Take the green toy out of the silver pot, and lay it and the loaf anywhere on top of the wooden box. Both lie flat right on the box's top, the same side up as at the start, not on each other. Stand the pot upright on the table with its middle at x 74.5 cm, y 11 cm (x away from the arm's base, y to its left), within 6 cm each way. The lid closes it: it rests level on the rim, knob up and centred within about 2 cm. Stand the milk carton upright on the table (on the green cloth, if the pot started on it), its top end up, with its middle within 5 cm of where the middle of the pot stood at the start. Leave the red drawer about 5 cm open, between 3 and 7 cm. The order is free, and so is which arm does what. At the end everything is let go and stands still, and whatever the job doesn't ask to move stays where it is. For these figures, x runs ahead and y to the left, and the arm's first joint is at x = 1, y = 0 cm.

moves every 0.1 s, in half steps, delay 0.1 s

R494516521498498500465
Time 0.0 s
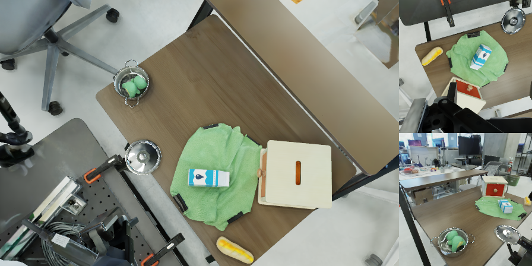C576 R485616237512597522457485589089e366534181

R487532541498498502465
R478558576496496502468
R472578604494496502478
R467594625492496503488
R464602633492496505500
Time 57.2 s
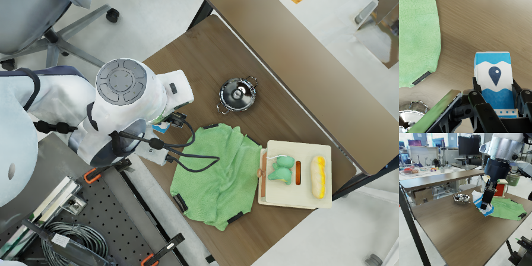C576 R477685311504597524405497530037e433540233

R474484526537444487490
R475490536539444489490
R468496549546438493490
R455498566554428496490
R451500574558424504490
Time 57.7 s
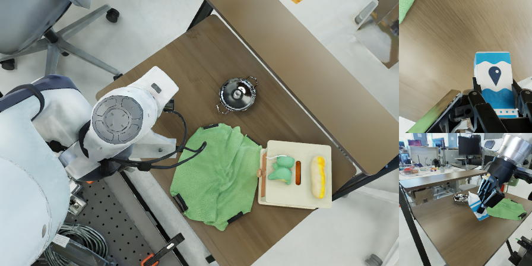C576 R468684319492589544401497489037e449548219

R456498583561426510490
R455496592561424517490
R455492598560424524490
R461494593556432526490
R468496587552440526490
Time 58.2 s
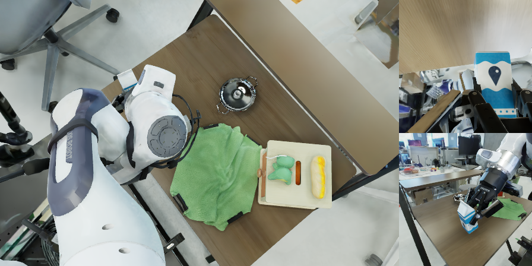C576 R457687330457571555418495443037e470573203

R479522570542456519490
R488546553531470514490
R497552536523482506490
R502554524514490501490
R507544516510492495490
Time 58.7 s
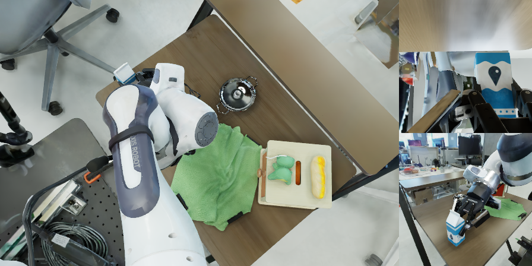C576 R453696338439556556430495429037e477598202

R509536511508494493490
R511520507507494491490
R510508503505496492490
R510500501505496492490
R510496499505496492490
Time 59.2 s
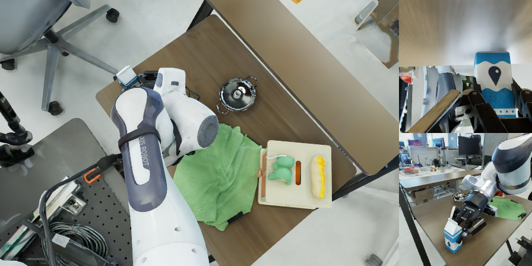C576 R453700339438555557430496428037e478604203

R510496499505496492490
R510496499505496492490
R508496499503496492490
R506496500502498494490
R504496500
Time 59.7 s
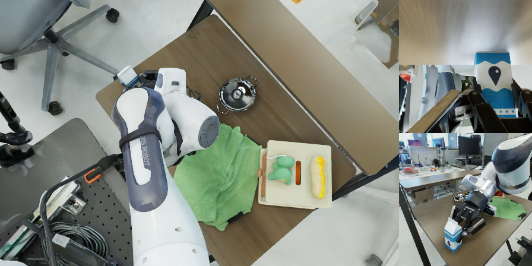C576 R454700339439555557432499427037e478604203

R502496500
hold
hold
hold
hold
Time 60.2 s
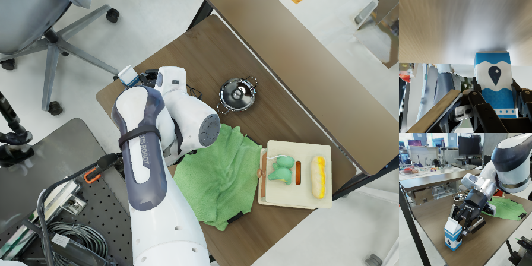C576 R454699339439556556432500426037e478603204

hold
hold
hold
hold
hold
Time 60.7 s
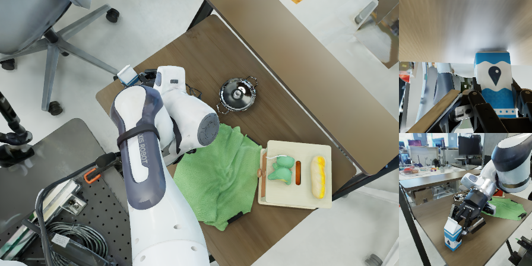C576 R454699339440556556432501427037e478602204

hold
hold
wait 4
R502504498
R502508498
R500506498
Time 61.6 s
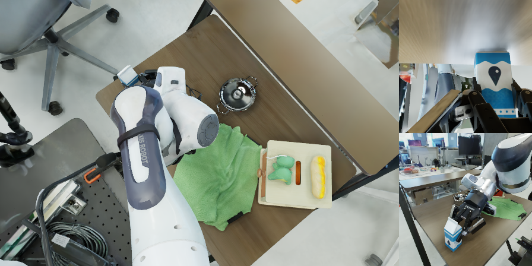C576 R454700339440556556432500427037e478602204

R500504500
R500502502502498500540
R500502502502498500540
R500502502502498500540
R500502502502498500535
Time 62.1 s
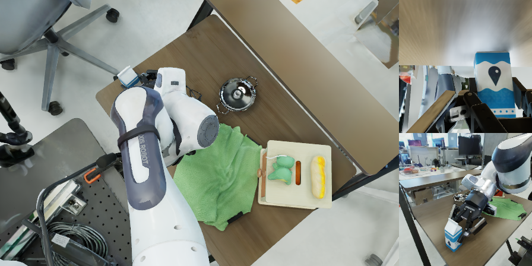C576 R454700339440556556431499427055e478602204

R500502502502498500525
R500502502502498500516
R500502502502498500507
hold
hold
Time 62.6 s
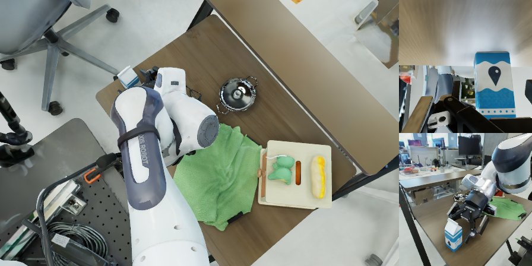C576 R454700339440556556432499427080e478602204

hold
hold
hold
hold
hold
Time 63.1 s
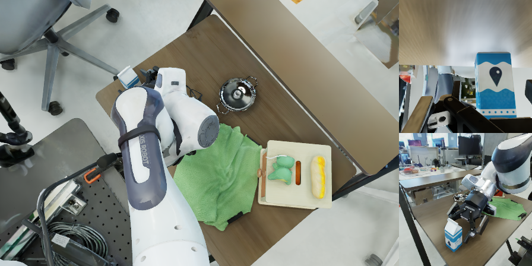C576 R454700339440556557432500427080e478602203

R513480487
R528460474
R560442445491494491500
R586426417482490479500
R608436394467480460468
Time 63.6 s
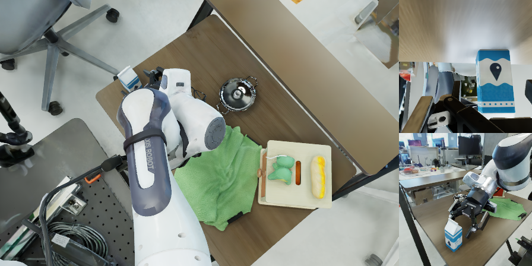C576 R460696335439557556433501426080e477598202

R617452381454472443468
R619466377445468432472
R621472379440468424481
R625478380442470420491
R631478380446472418500
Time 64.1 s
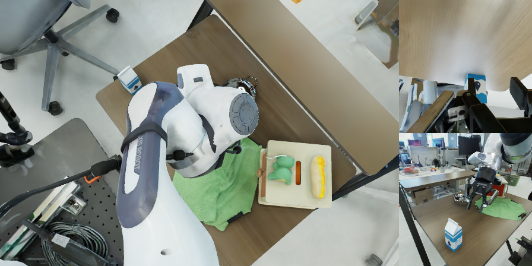C576 R482690316457586528450503413048e470574203

R633476380452472415500
R631472376456474415500
R625470376462474415500
R621468381470474414500
R616466385478474413500
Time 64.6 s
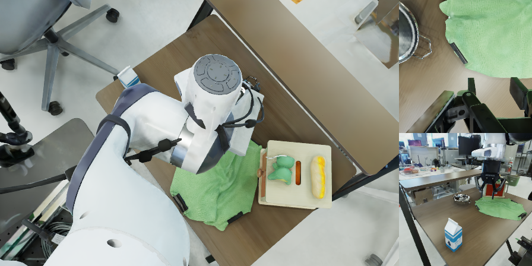C576 R509688295504600498472499404048e459555213

R608466390484472415500
R593470401490474423500
R580476414495476432500
R552494444501484456500
R530514470506492475500
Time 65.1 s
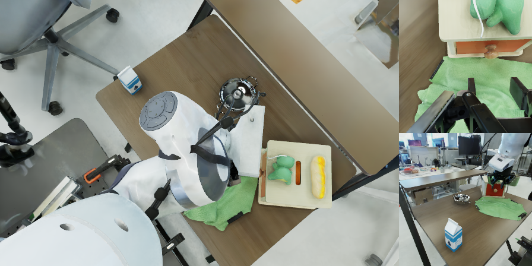C576 R534685274555583492490496401048e451548218

R506516494507498491500
R491514509510500497500
R485512517510500501500
R483512517510502503500
R483512515510502503500
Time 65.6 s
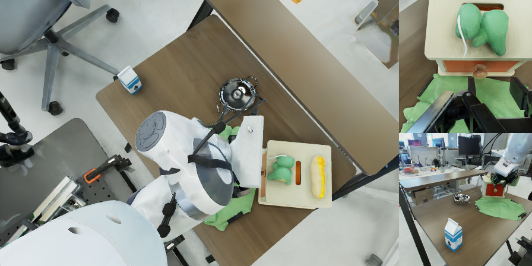C576 R536685273558581492492496400048e451548219

R483514513510502503500
R485512511508502503500
R486510505506500504500
R492506503
R496500500
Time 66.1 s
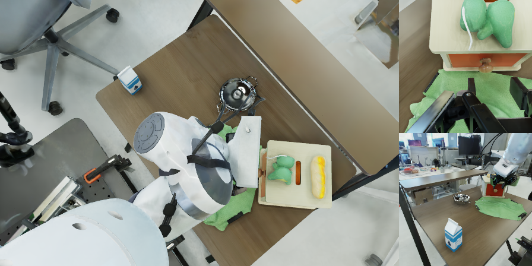C576 R534687275557582495491500400048e451548219

hold
hold
hold
hold
hold
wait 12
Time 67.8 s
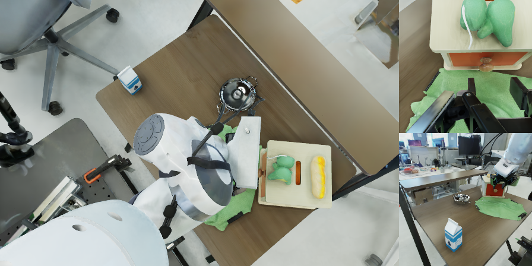C576 R533687274557582496491501400048e452549219

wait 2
R512514499
R522528498
R534544497
R546558499
R550566500
R548566504
R539554507
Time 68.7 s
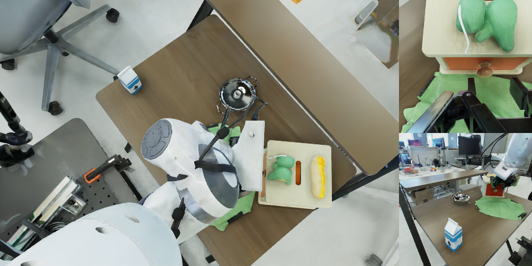C576 R537692273557582495492500400048e455552219

R529540508
R523526508
R519518507
R516516505
R514516505
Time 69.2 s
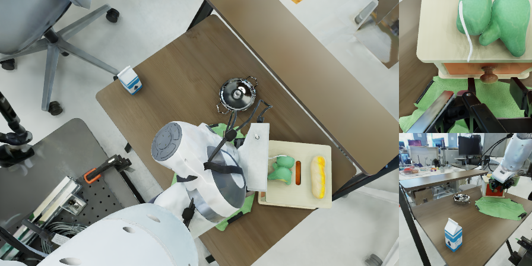C576 R540695274557582495492500400048e458556219

R512516503500504498460
R508514503500504500460
R504510504500502498460
R502502502500502498466
R500498500500502498475
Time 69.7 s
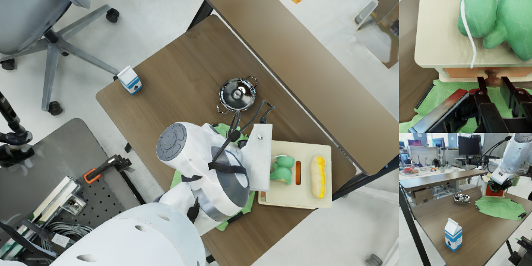C576 R541697274557582496491501400024e460558220

R500498498500502498477
R498498498500502500477
R498498498498500500477
hold
hold
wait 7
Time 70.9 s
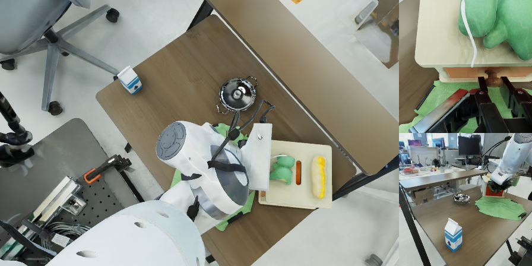C576 R541697274557582495491500400024e460558220

hold
hold
hold
hold
hold
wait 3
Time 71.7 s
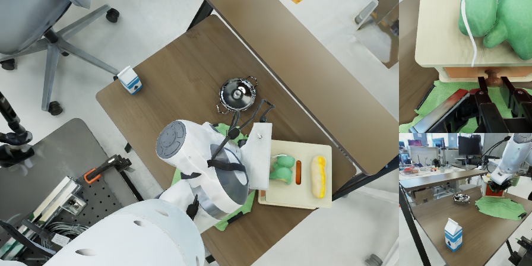C576 R541697274557582495491500400024e459558220

hold
hold
hold
R488498499
R476500500
R464500503
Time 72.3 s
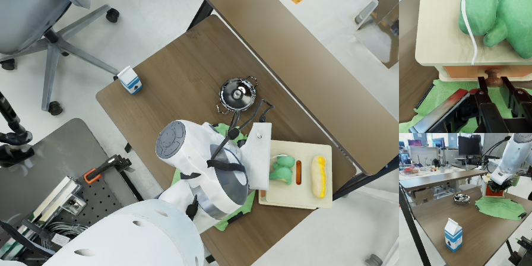C576 R540697274557582495491499400024e459557221

R454500503
R450500506
R448500508
R450498508504504496490
R454498507504504496490
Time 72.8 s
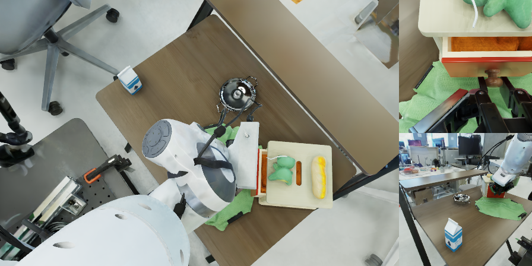C576 R531697274555583494492499400024e456554221

R470498506504504494490
R484496505504504494490
R494496504504504494490
R500496504504504494490
R504496504504504494490
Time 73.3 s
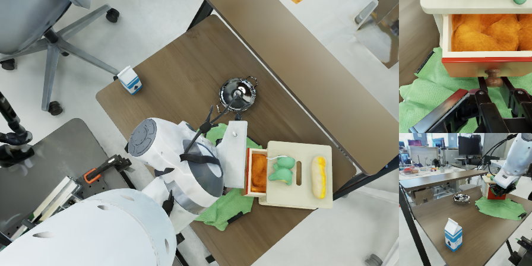C576 R528697275555583494492498400024e455553222

R504496504504504494490
R504496504504504496490
R504496506504504498490
R504496506
R504498506
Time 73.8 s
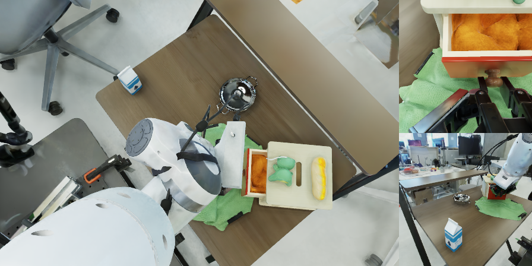C576 R528697274557582494491499400024e455553222

R504498506
R504498506
R504498506
R504498504502498500523
R504498504502498500523
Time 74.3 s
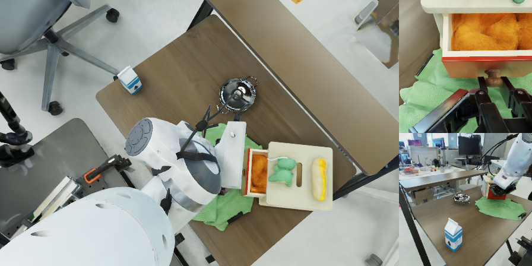C576 R528697275557582494490500401024e455552222

R502500504502498500523
R500502502500498502514
R494506502500498502505
R494506500
R494506500
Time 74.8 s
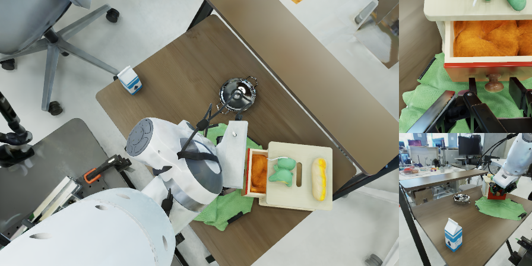C576 R529696275558581495490500400046e455552222

R494506500
R494506500
R494506500
R496506498
R498506498
R488486499
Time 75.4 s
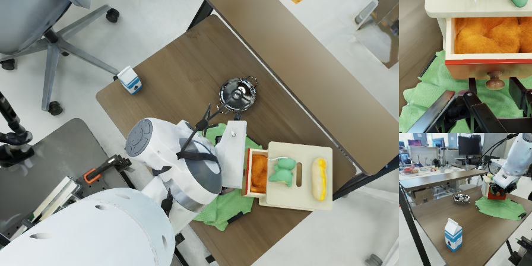C576 R528696275557582495491501400046e454552222

R476468502
R470432500
R466396501
R470374498
R473366494
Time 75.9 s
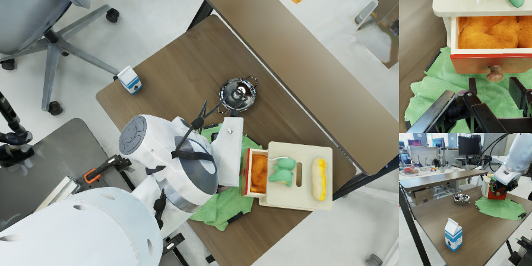C576 R525688277556583497491502400046e449547221

R477386488
R479410486
R481444485
R485470487
R489484489
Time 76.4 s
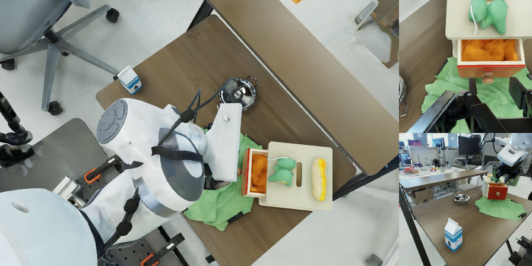C576 R523674277558581496491502400046e438538219

R491492493
R494492494
R496490494
R496490496
R498490496
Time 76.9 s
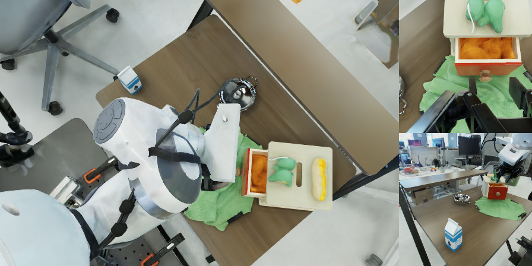C576 R522673276557582496491501400046e437537219

R498494496
R500498498
R500500498
hold
hold
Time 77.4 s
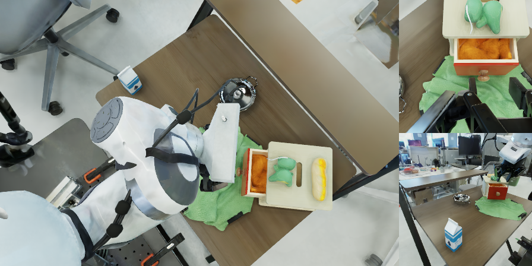C576 R522672276557582495491500400046e436537219

hold
hold
hold
hold
hold
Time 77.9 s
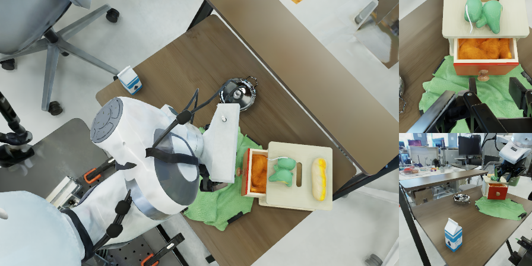C576 R522672276557582495491500400046e436537219

hold
hold
hold
hold
hold
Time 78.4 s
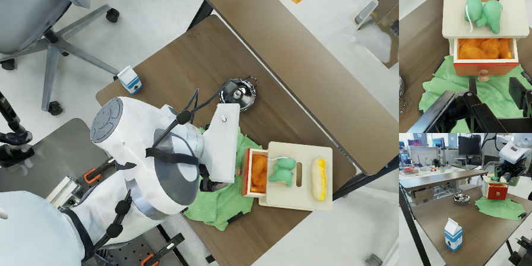C576 R522672276557582495491500400046e436537219

done
